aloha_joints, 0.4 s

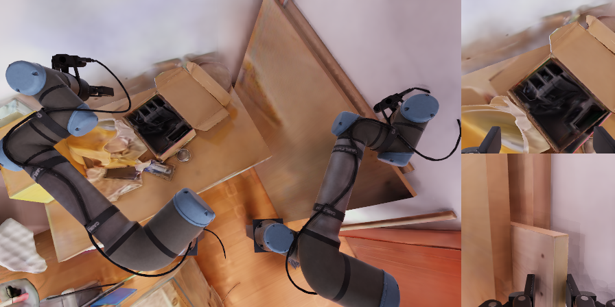R joints -115 -85 -90 -75 71 -52, 389 -655 1235, 19 -45 -87, 34 -81 48, 30. L joints -46 -88 -77 -85 73 41, 539 449 1294, 46 1 -89, 0 -100 -1, 87. Camera 70 -1 1995, 30 -3 -95, -4 -100 2
[-0.794, -1.530, -1.347, -1.484, 1.270, 0.710, 0.99, -2.015, -1.475, -1.563, -1.306, 1.233, -0.900, 0.34]

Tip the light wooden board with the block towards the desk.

[-0.794, -1.530, -1.347, -1.484, 1.270, 0.710, 0.99, -1.989, -1.442, -1.587, -1.332, 1.220, -0.875, 0.00]
